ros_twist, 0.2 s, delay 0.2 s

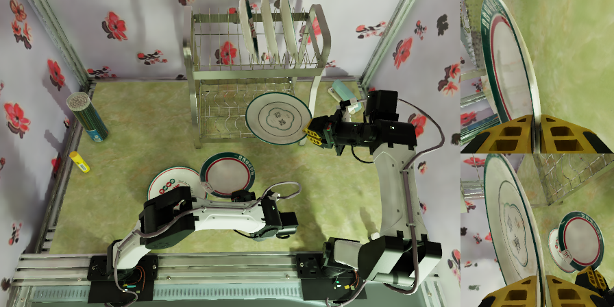R 283 -211 299, 43 75 -49, -26 -42 -87, 5. L 191 -31 82, 75 28 -59, -57 -17 -80, 5. Camera -171 0 951, 51 -1 -86, -1 -100 1

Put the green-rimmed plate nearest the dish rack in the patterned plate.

right_twist: {linear: {x: 0.000, y: 0.000, z: 0.000}, angular: {x: 0.00, y: 0.00, z: 0.00}}
right_gripper: {position: 0.000}
left_twist: {linear: {x: -0.029, y: 0.134, z: -0.002}, angular: {x: -0.04, y: 0.07, z: 0.16}}
left_gripper: {position: 0.000}
